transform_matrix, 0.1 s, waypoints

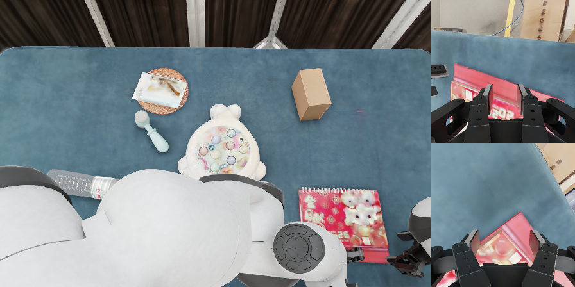R 286 -447 46, 1 18 -98, -80 59 10, 60. L 253 -290 60, -2 -49 -87, -16 86 -49, 29. Camera 228 -3 815, 37 0 -93, 4 -100 2
right matrix: -0.600 -0.800 0.008 0.286 -0.787 0.592 0.175 -0.447 -0.145 0.098 -0.985 0.046; gripper: 0.060
left matrix: -0.987 -0.158 -0.015 0.253 -0.130 0.860 -0.494 -0.290 0.091 -0.486 -0.869 0.060; gripper: 0.029

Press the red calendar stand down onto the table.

right matrix: -0.588 -0.809 0.002 0.290 -0.796 0.578 0.180 -0.449 -0.147 0.104 -0.984 0.024
left matrix: -0.989 -0.146 -0.021 0.259 -0.117 0.861 -0.494 -0.299 0.090 -0.487 -0.869 0.034; gripper: 0.000
